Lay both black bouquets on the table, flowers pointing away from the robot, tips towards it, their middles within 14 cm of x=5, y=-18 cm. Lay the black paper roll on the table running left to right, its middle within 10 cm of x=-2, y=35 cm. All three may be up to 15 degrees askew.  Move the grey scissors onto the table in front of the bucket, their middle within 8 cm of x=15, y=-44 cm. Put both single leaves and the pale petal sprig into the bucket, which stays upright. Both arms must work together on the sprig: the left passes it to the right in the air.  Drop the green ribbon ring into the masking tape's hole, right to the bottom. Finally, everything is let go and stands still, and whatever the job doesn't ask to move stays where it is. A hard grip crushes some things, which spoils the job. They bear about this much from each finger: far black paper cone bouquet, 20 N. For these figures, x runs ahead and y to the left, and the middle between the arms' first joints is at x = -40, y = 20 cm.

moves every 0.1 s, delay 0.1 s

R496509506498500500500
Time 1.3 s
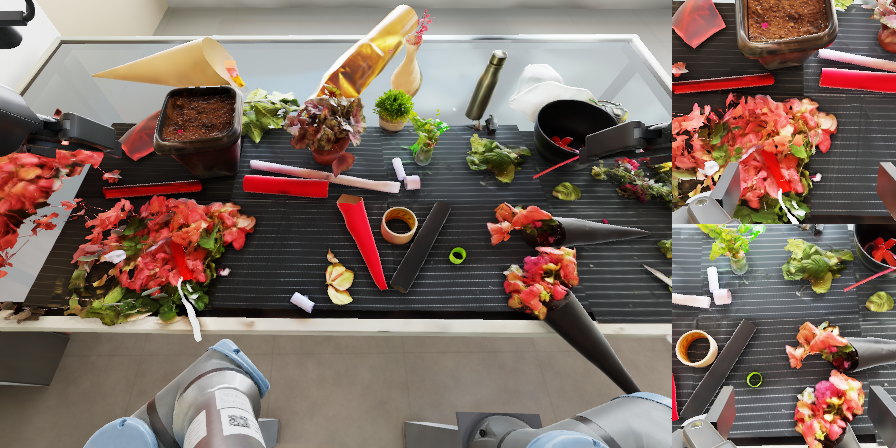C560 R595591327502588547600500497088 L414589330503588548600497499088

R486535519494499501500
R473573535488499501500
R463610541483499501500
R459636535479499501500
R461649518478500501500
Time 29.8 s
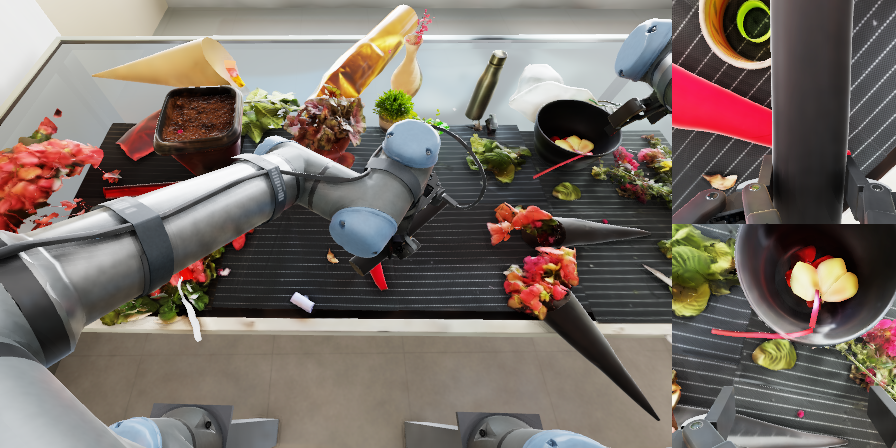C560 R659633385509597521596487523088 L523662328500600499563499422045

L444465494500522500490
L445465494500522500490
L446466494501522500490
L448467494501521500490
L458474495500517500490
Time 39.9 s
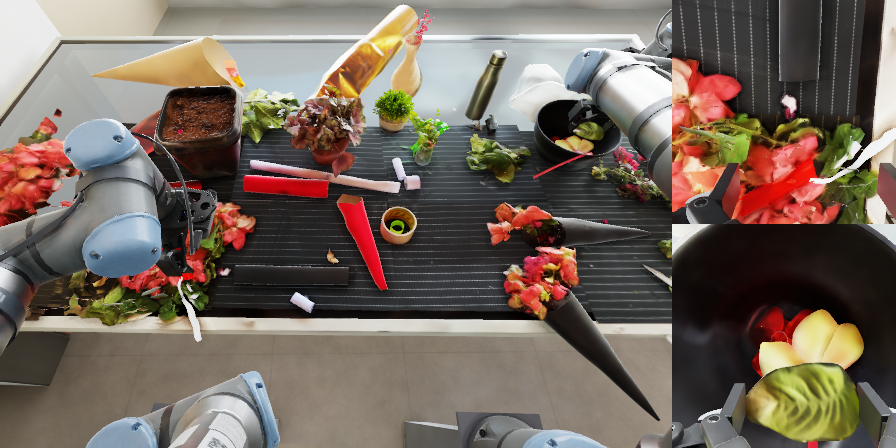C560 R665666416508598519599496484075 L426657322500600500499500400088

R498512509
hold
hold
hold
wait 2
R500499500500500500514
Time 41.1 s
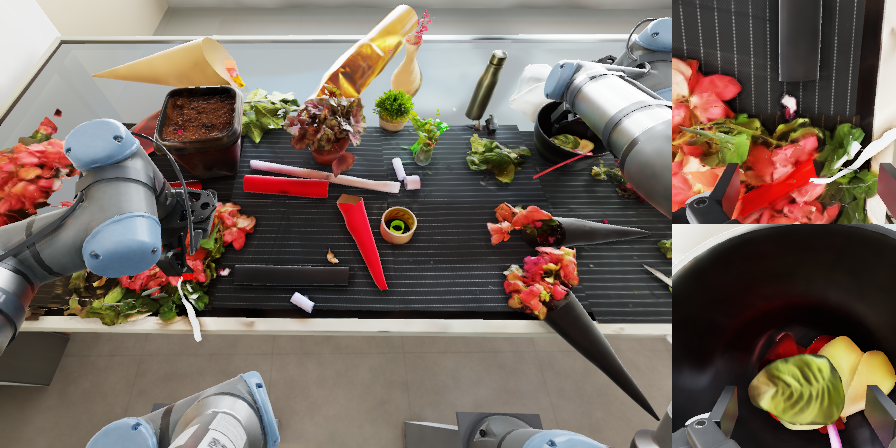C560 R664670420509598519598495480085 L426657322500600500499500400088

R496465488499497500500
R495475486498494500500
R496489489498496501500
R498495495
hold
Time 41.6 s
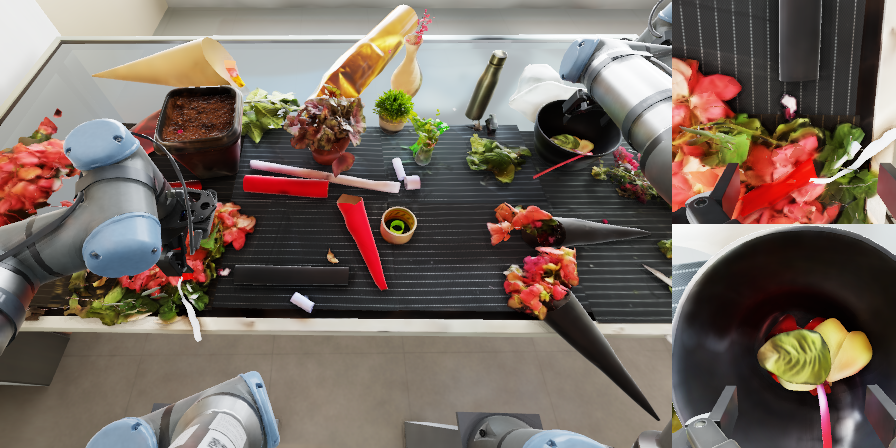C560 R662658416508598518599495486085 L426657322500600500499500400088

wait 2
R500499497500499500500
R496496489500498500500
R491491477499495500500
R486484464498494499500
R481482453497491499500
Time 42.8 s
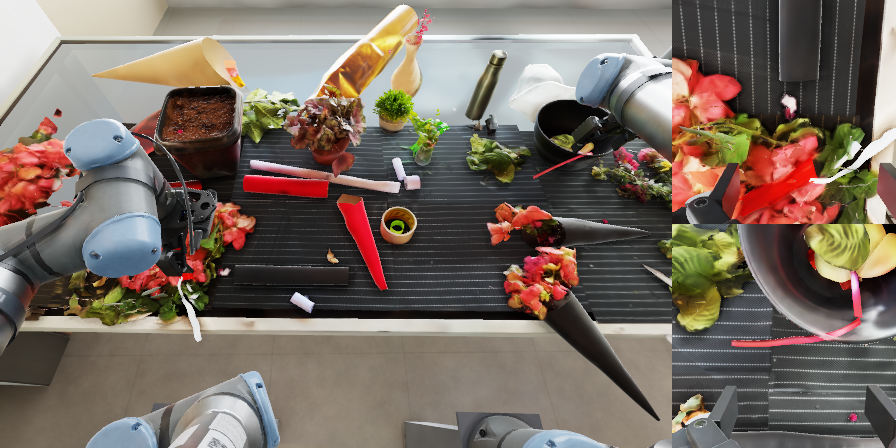C560 R649650381505599512600494506085 L426657322500600500499500400088

R468501401495484500500
R468508399496485500500
R470516399496484500500
R472521401496485501500
R474526405496486501500
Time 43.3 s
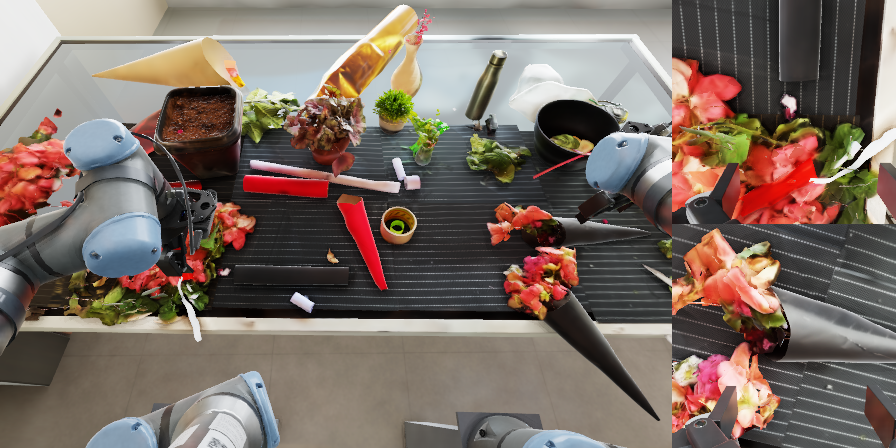C560 R636653336502600506595496530085 L426657322500600500499500400088

R476529412496487501500
R479531421497488501500
R483529433498489501500
R486527445498492501500
R490521460499494500500
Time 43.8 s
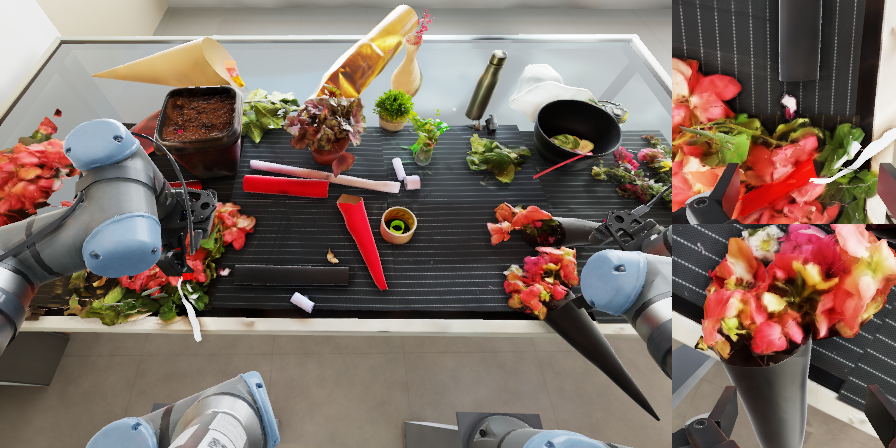C560 R626665299500600501588499548085 L426657322500600500499500400088

R494513476499496500500
R497506490
R499502497
hold
hold
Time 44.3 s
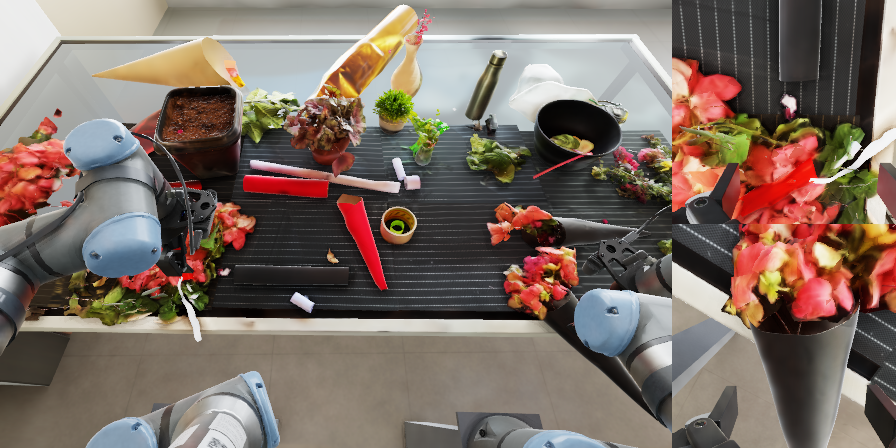C560 R624670291500600500585500552085 L426657322500600500499500400088

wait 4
R502504501
R504509502
R505513503500499500500
R504513502
R503513501
R502513501500499500500
R501513500
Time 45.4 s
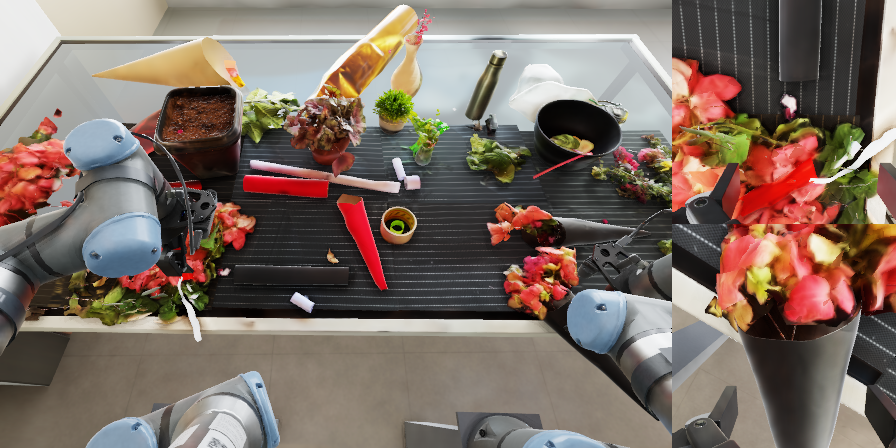C560 R625675291500600500585500553085 L426657322500600500499500400088

R501513500
R501513500
R501514501
R500514500
R500514500
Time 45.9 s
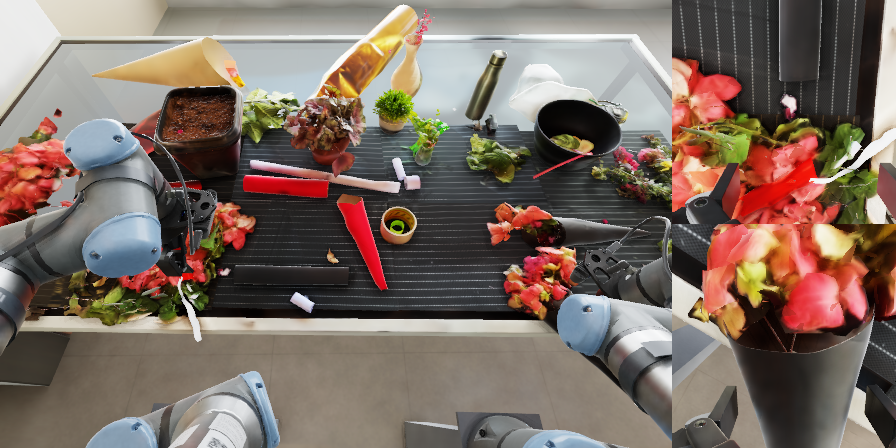C560 R626681292500600500584500554085 L426657322500600500499500400088

R500513500
R500513501
R500513500
R500513500
R500509500500500500475
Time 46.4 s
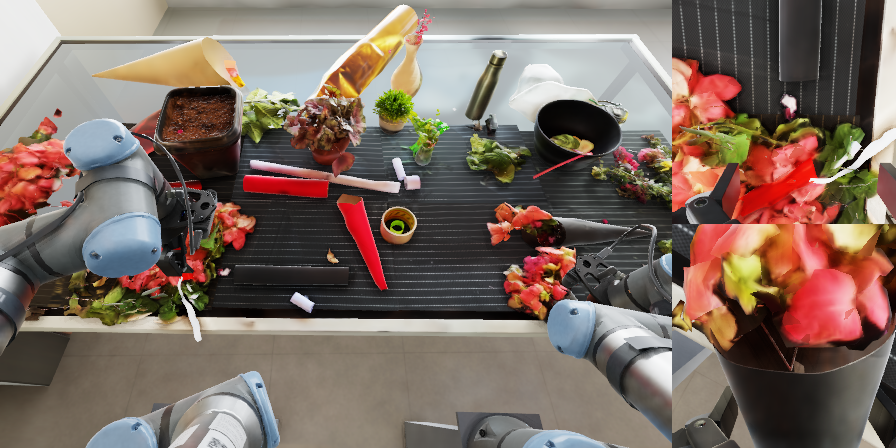C560 R626687291500600500584500554085 L426657322500600500499500400088

R500504500500500500475
R500500501500500500475
R500500500500500500490
R500489500500500500489
R500477500500500500489
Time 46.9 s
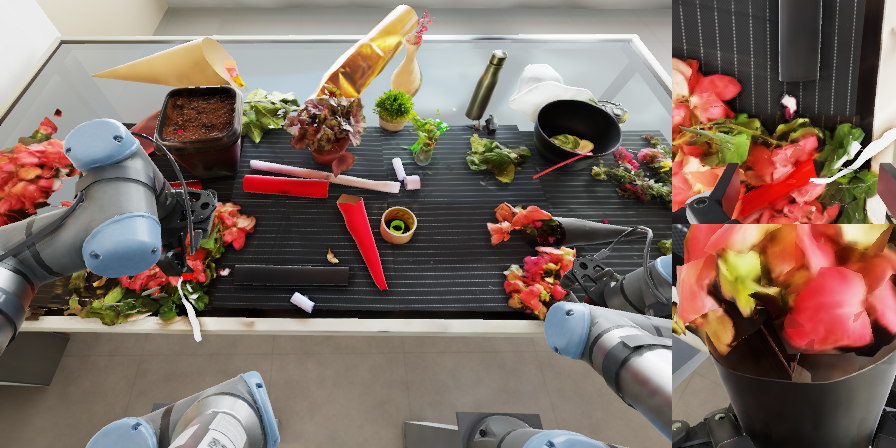C560 R626689291500600500584500554070 L426657322500600500499500400088

R500456502
R500445502
R489443514501506500490
R477450524500512500490
R465458536500518500490
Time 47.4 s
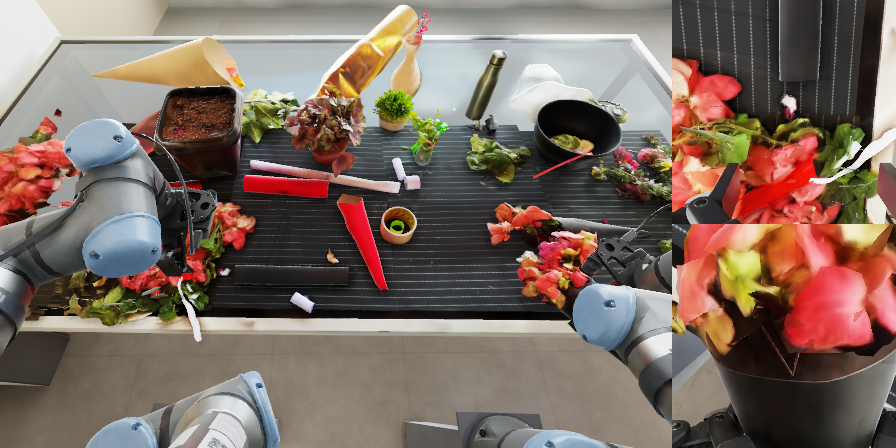C560 R625671292500600500585500552070 L426657322500600500499500400088

R463462539500519500490
R462466540501520500490
R463467539500519500490
R470474530500515500490
R477480524500511500490
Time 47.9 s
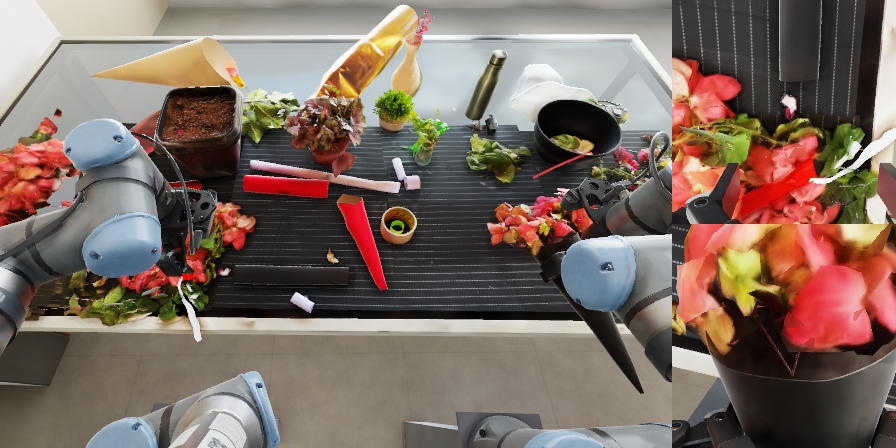C560 R609654309500600500597500525070 L426657322500600500499500400088

R489490511500506500490
R495495506
hold
hold
hold
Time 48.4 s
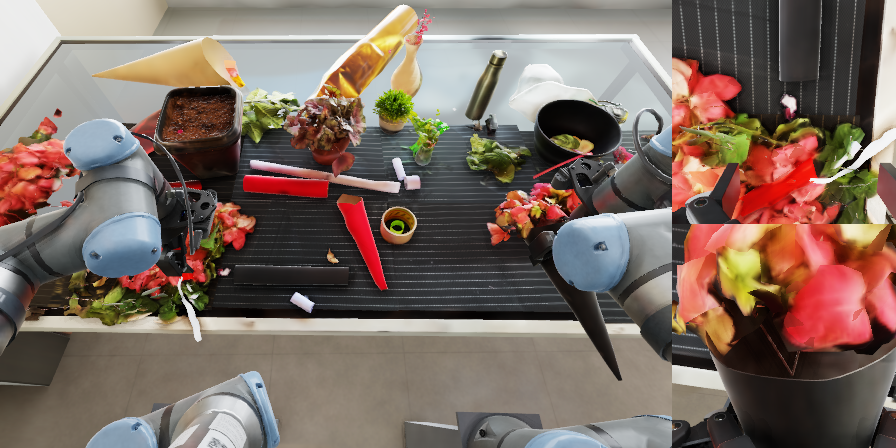C560 R603649314500600499599500516070 L426657322500600500499500400088

hold
R495504509
R481519530
R461539554501502500490
R443558567
R435567563500503500490
R439565550
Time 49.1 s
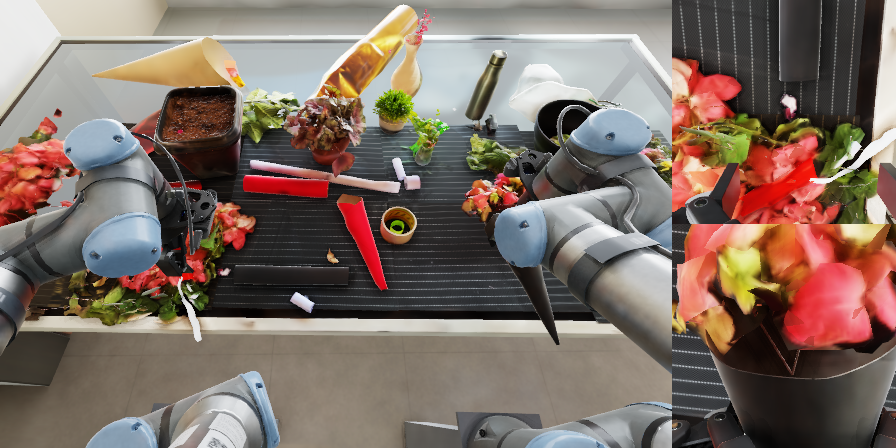C560 R588664333500600500599500513070 L426657322500600500499500400088

R457547530500502500490
R479523513
R495505503
hold
hold
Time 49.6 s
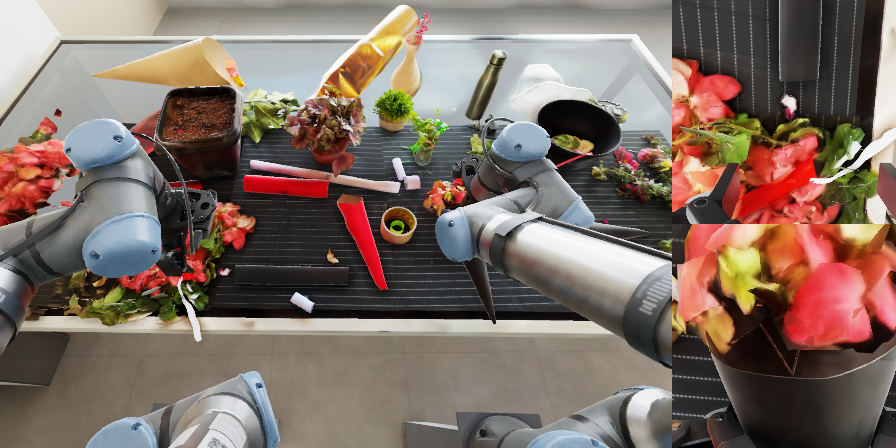C560 R574679344500600501599500511070 L426657322500600500499500400088

hold
R500505499
R500509499
R500513499
R500513499
R500513499
R500513499
R500513500
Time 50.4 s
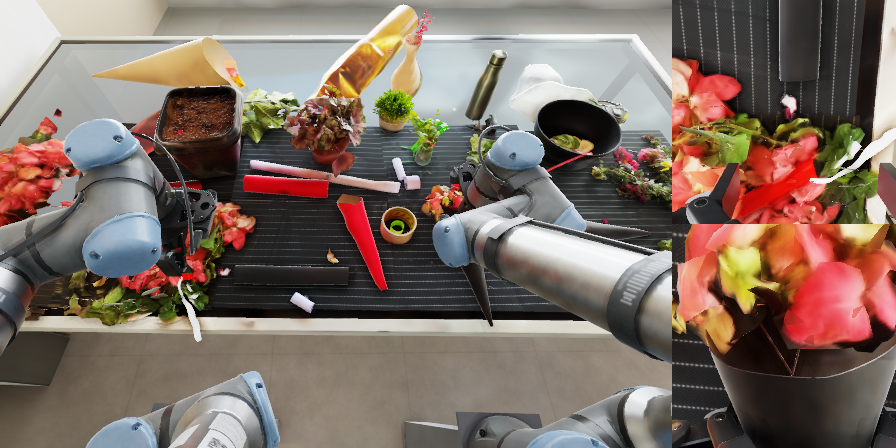C560 R575684343500600500599500511070 L426657322500600500499500400088

R500513500
R500508500
R500504499
R500501499499500500518
R500500499499500500518
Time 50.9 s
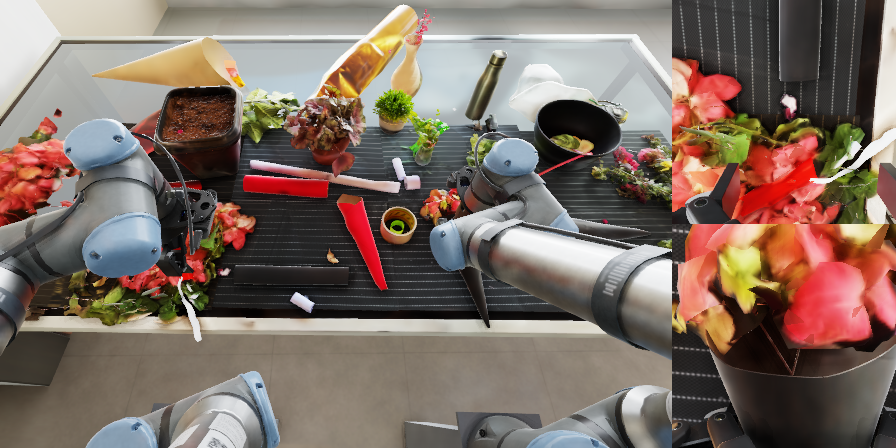C560 R575688344500600500599500511070 L426657322500600500499500400088

R500489500499500500518
R500478500500500500509
R499459501
R500449501
R505450502500493500500
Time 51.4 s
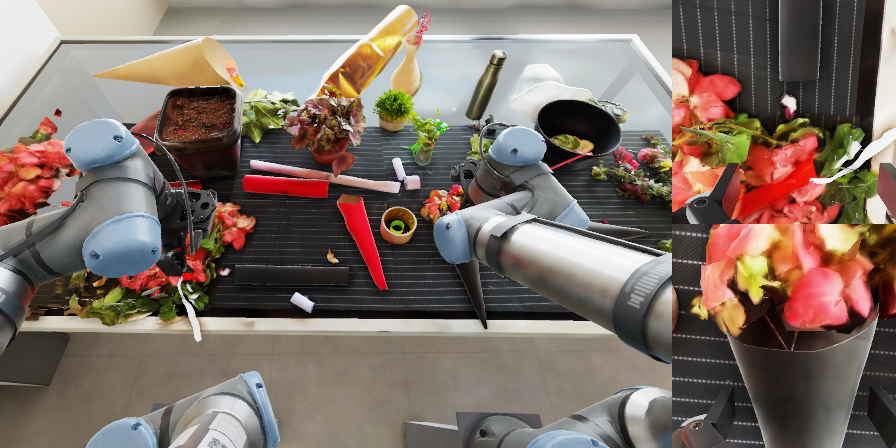C560 R575679343500600499599500511088 L426657322500600500499500400088

R510460501500487500500
R515475501500481500500
R517482502500480500500
R518488502500478500500
R518488501500478500500
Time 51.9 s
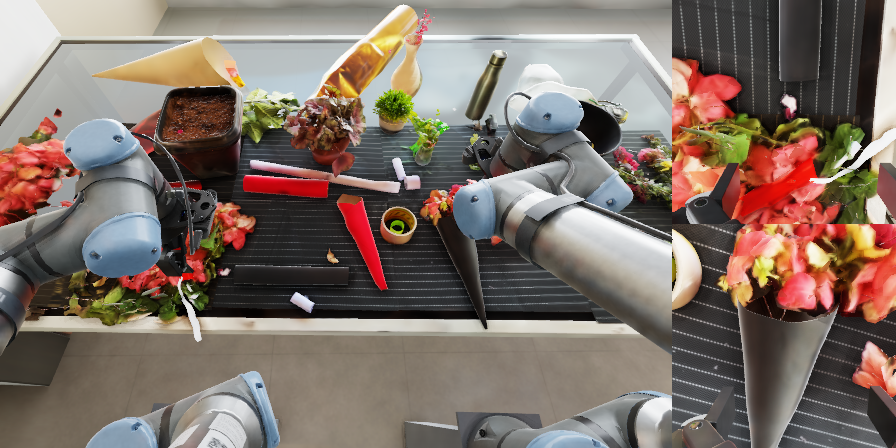C560 R579665344500600499595500531088 L426657322500600500499500400088

R517488501500479501500
R518488501500479500500
R517488502500479500500
R517488501500478500500
R518488502500479501500
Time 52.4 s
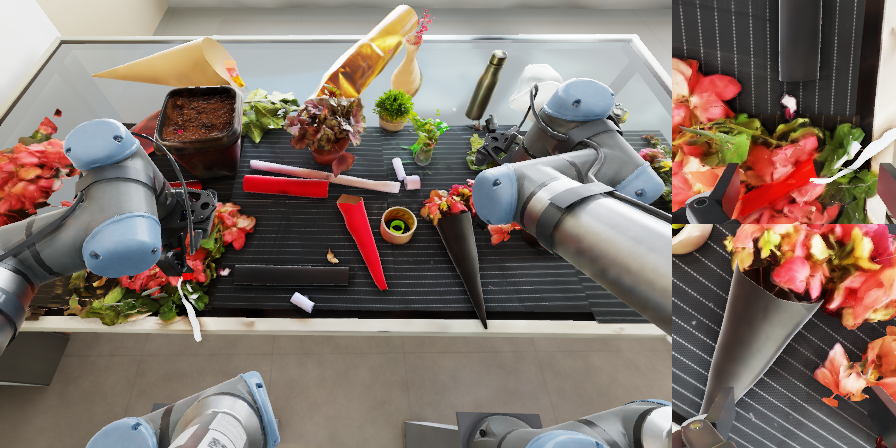C560 R588660344501600499577500564088 L426657322500600500499500400088

R518488501500478501500
R517488501500479500500
R517488501500478500500
R517487502500479500500
R518488502500479500500
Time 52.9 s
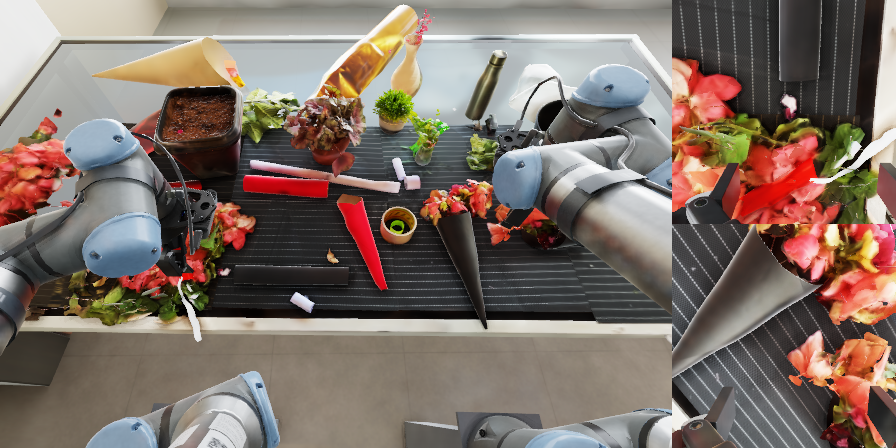C560 R596655345500600499551501586088 L426657322500600500499500400088

R517488501500479500500
R518488501500478500500
R517488501500479501500
R517488501500480500500
R513491501500485500500
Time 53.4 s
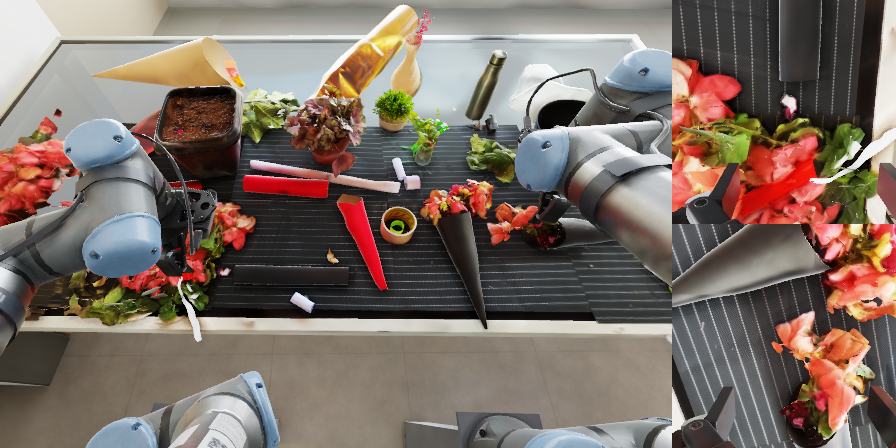C560 R603650345500600499523501597088 L426657322500600500499500400088

R510493501500488500500
R505496500500494501500
R502498500
hold
hold
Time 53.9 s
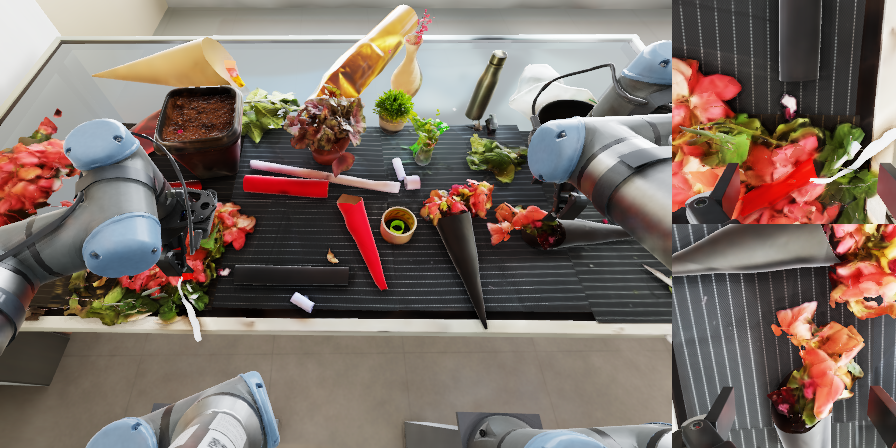C560 R607648346500600499506501600088 L426657322500600500499500400088

hold
R506504501500499500500
R522516505500497500500
R544531509501493500500
R561544508500491500500
R567548503500490500500
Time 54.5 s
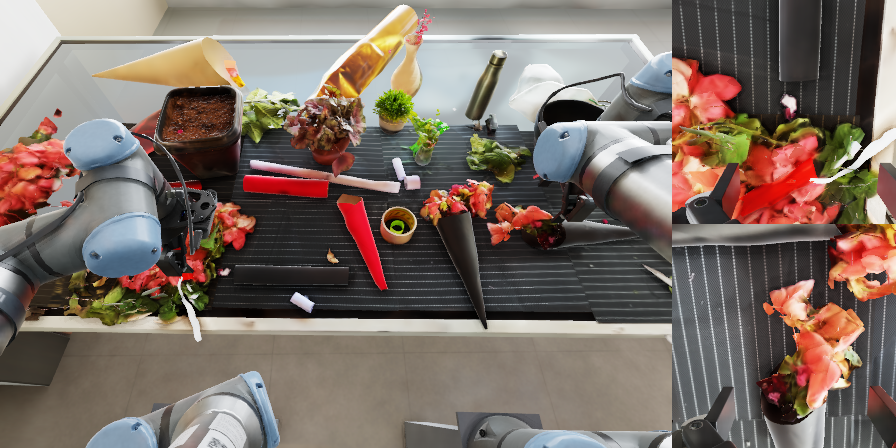C560 R617654348500600500501500600088 L426657322500600500499500400088

R561544498500492500500
R543531496500494500500
R521516497
R505505499
hold
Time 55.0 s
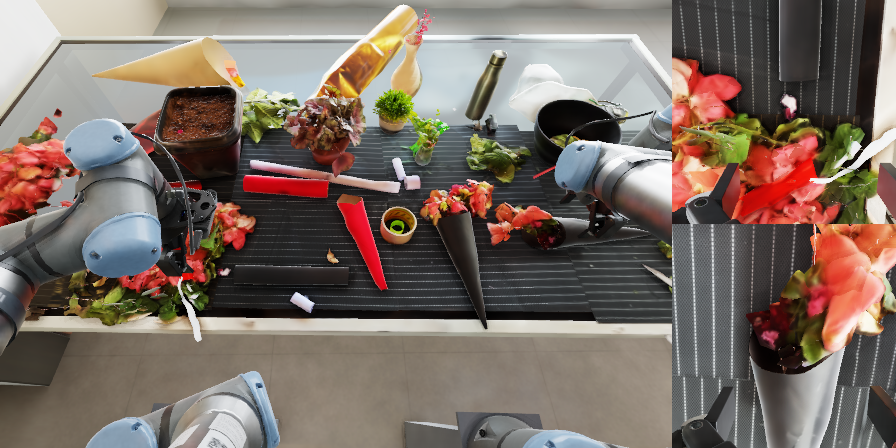C560 R637669347499600499491501600088 L426657322500600500499500400088

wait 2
R501516501
R503546501501499500500
R503559499
R502539497
R500512498
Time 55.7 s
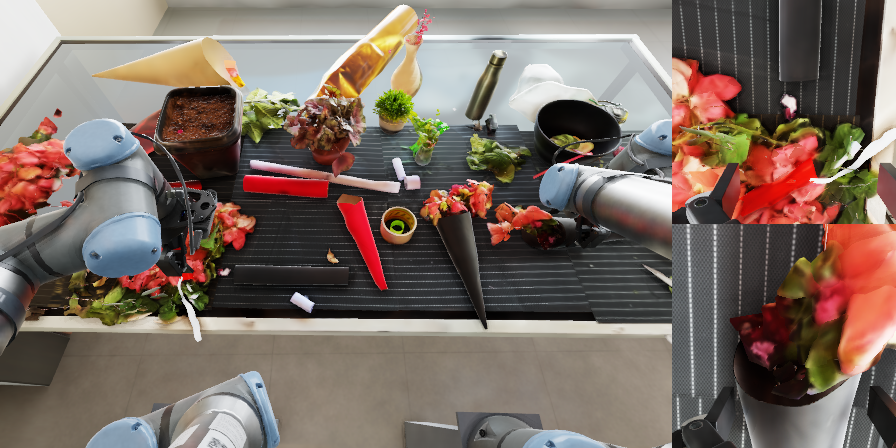C560 R638681348500600500490500600088 L426657322500600500499500400088

hold
hold
hold
R500500499500499500490
R500499500500499500490
R500499500500500500490
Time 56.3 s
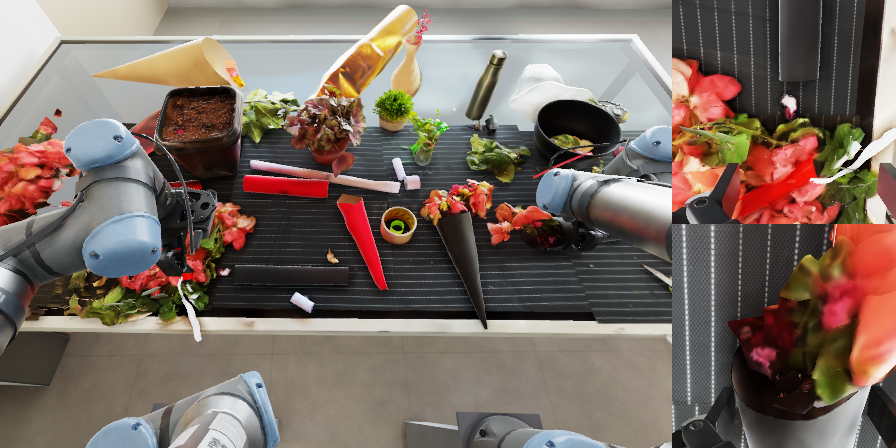C560 R638684347499600500490500600088 L426657322500600500499500400088

hold
hold
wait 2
R500501500
R499502500
R499503500
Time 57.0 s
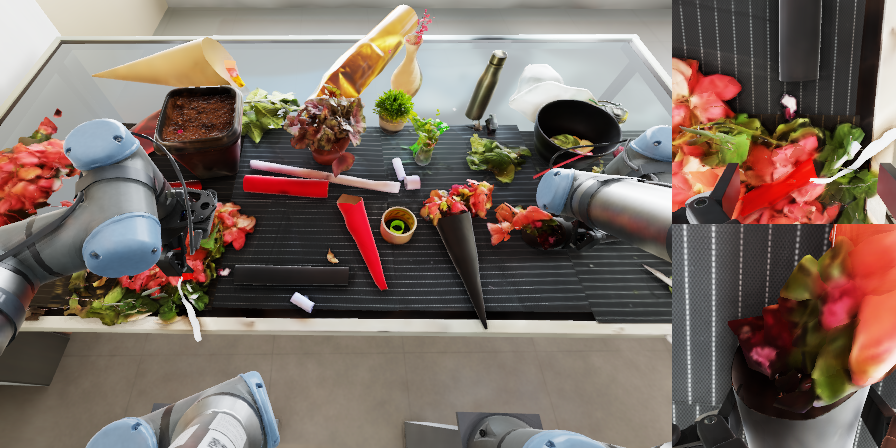C560 R638684347499600500490500600078 L426657322500600500499500400088

R498504499
R498504499
R498505499
R498504499
R498505499
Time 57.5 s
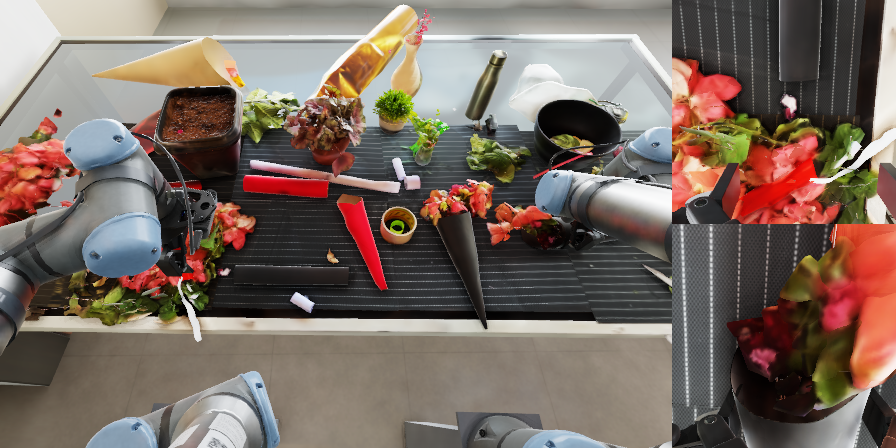C560 R638685348500600501490499600078 L426657322500600500499500400088

R498504499
R498505499
R498505499
R498505499
R498505499
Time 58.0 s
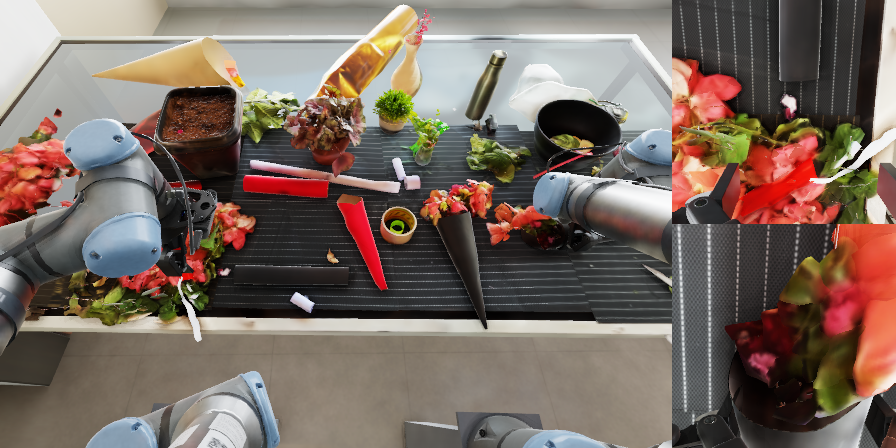C560 R637686347500600501490499600078 L426657322500600500499500400088

R498504499
R498505499
R498505499
R498505499
R498505499
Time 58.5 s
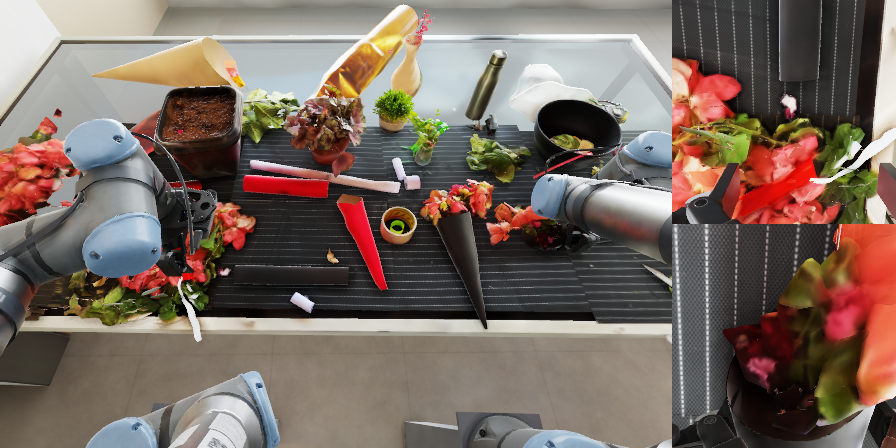C560 R637687348500600501490499600078 L426657322500600500499500400088

R498505499
R498505499
R498504499
R498504498
R498505498
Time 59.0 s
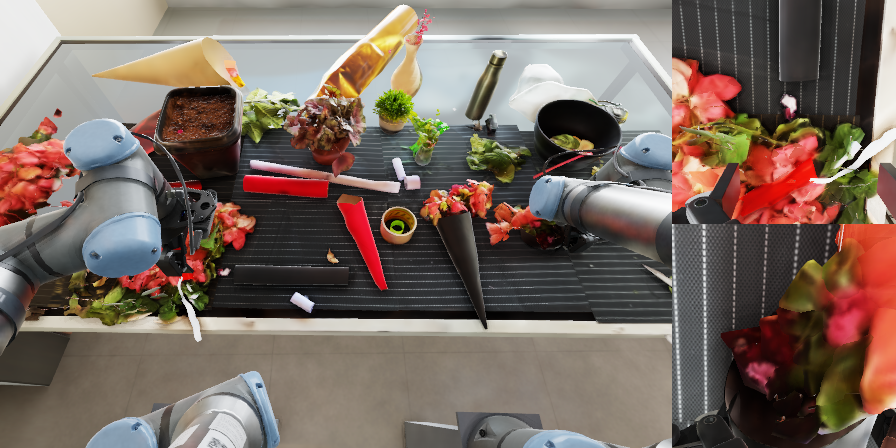C560 R636688348500600501490499600078 L426657322500600500499500400088

R498505498
R497505499
R497505499
R498505499
R498505499
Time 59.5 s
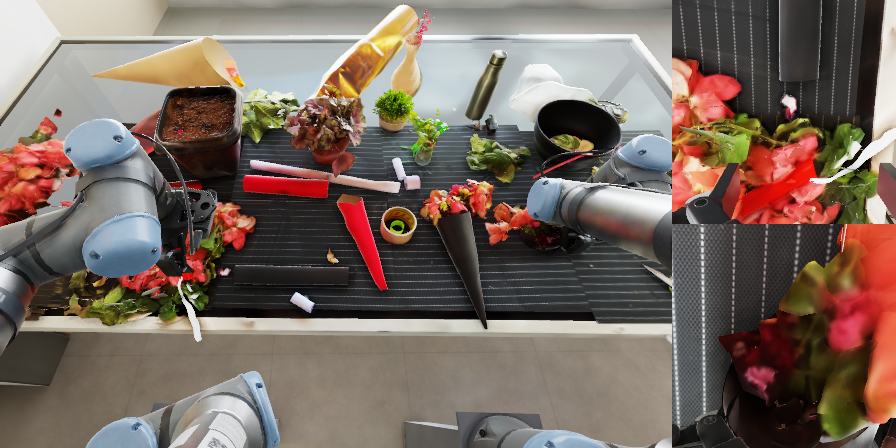C560 R635689347500600501490499600078 L426657322500600500499500400088

R499504499
R499503499
R499502498
R499502498
R499502498
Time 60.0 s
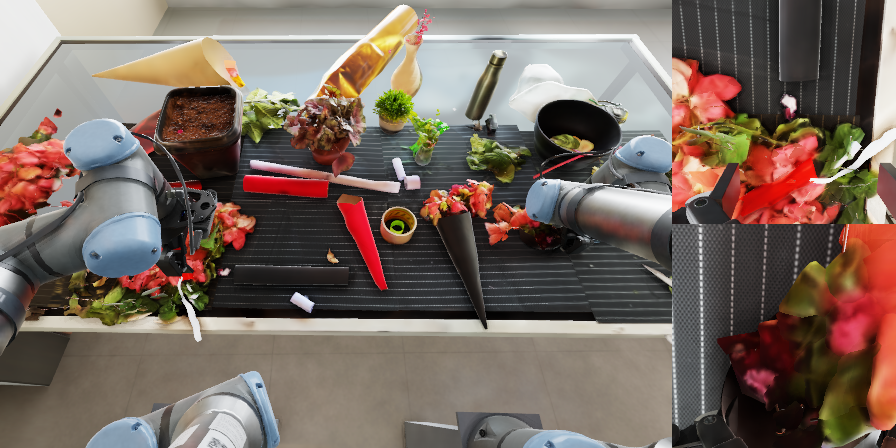C560 R635690347500600501490499600078 L426657322500600500499500400088

hold
hold
R500490500
R500478500
R500456501
R500443502
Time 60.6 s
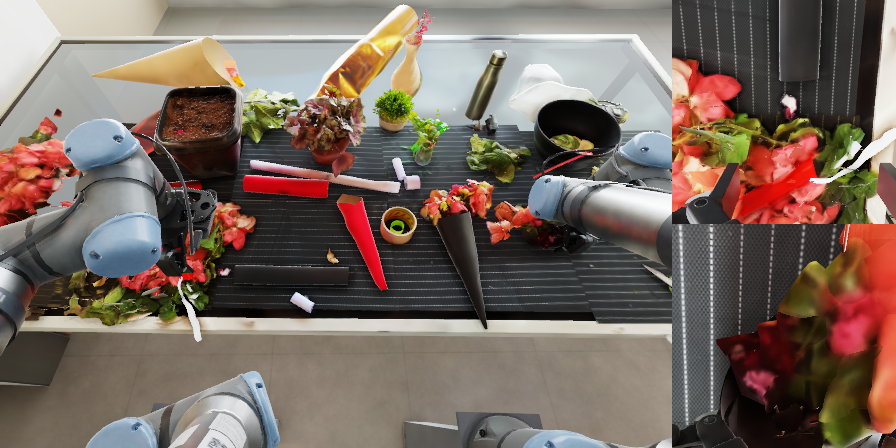C560 R635686347499600500490500600078 L426657322500600500499500400088

R499438503500503499500
R497442502500506499500
R495462502500514499500
R493479501501519500500
R491492501501523500500
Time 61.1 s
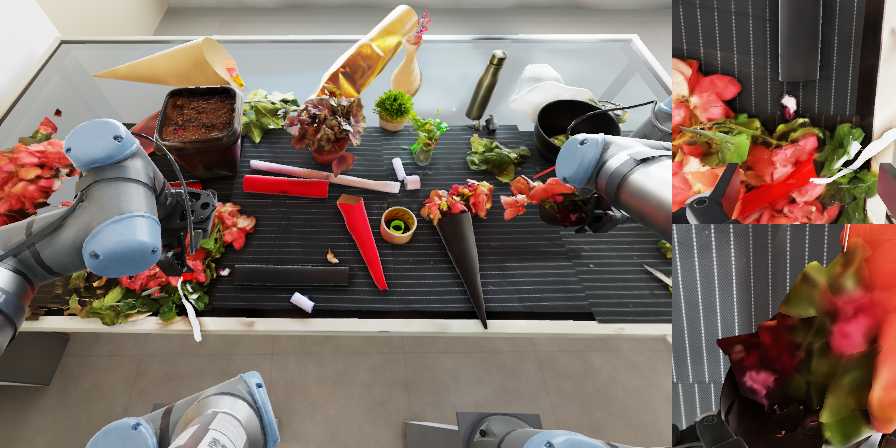C560 R634664347500600499501501600078 L426657322500600500499500400088

R491491501501522500500
R491493500500522500500
R491493500500522500500
R491492501501523500500
R490491501501523500500
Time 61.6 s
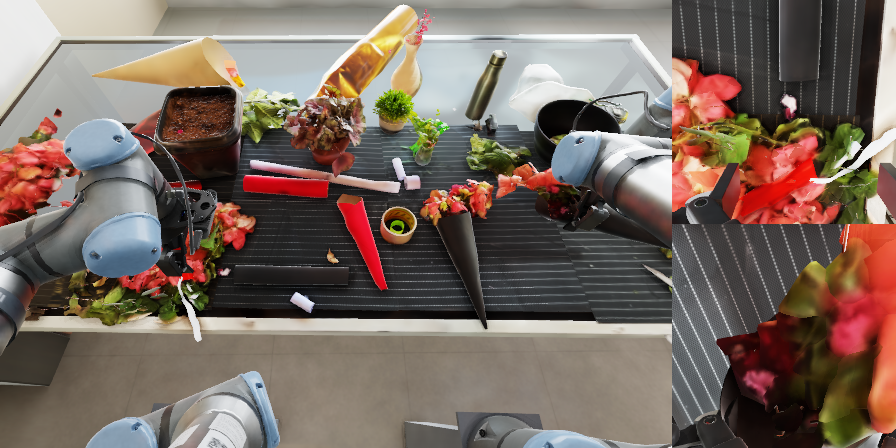C560 R630661347500600499536501593078 L426657322500600500499500400088

R491492500500522500500
R490493500500522500500
R491492501500522500500
R491492501501523499500
R491493500500522500500
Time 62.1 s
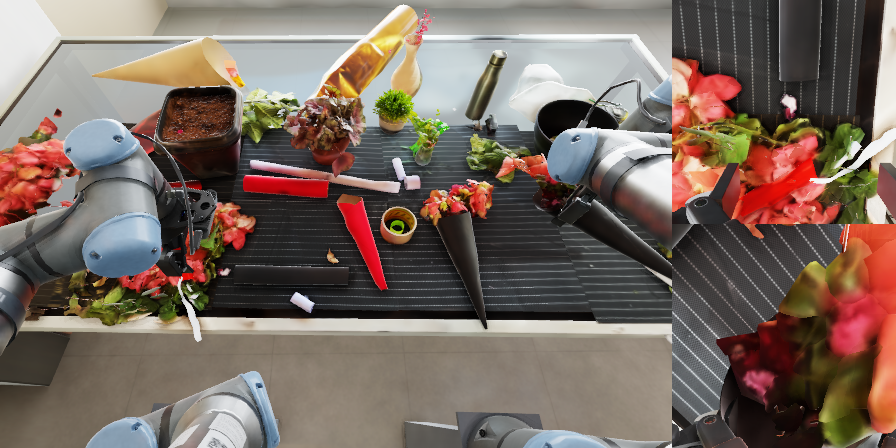C560 R625658347500600499566501575078 L426657322500600500499500400088

R491492501501522499500
R491493500500522500500
R491492501501523500500
R492493500500522500500
R491492501501521500500
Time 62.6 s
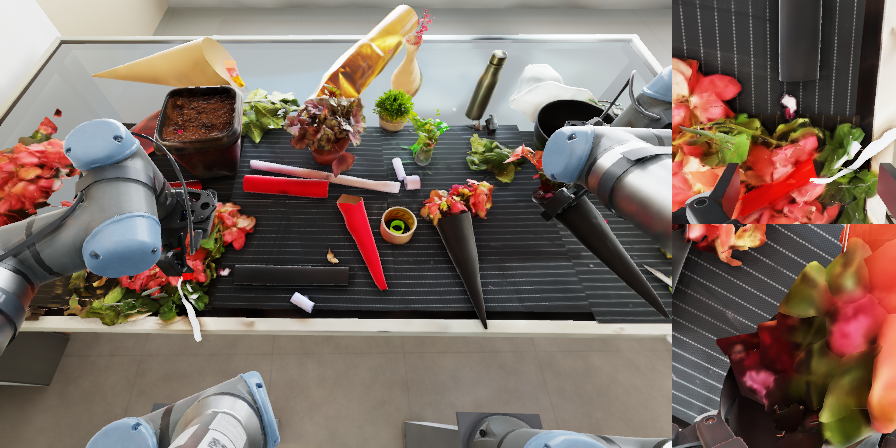C560 R621656347500600499588500547078 L426657322500600500499500400088

R493493501500516500500
R495494501500513500500
R498496501500506500500
R499498501
R500498501
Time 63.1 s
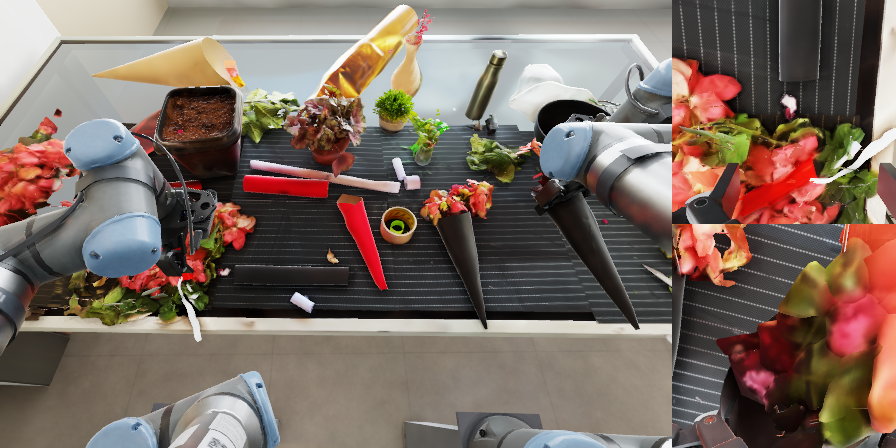C560 R618654347500600499596500528078 L426657322500600500499500400088

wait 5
R499509502500502500500
R496533504500505500500
R491561504500509500500
R488578500500511500500
R489574496500511500500
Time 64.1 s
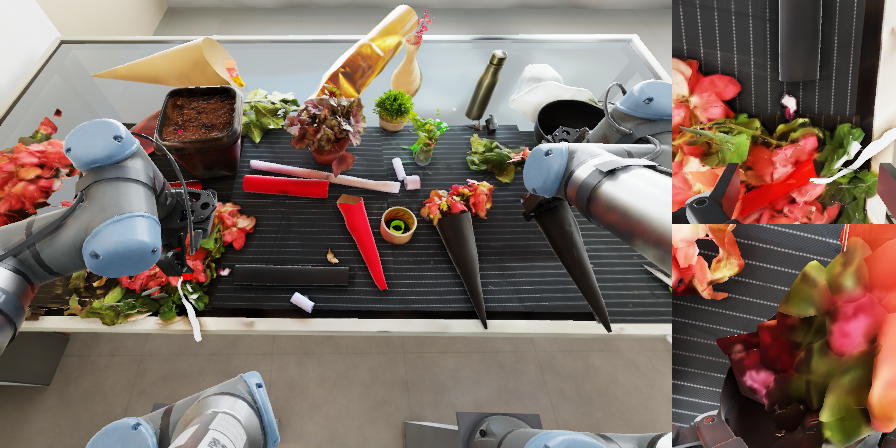C560 R616667348500600500598500521078 L426657322500600500499500400088

R492553494500508500500
R496525496500504500500
R499507499
hold
hold
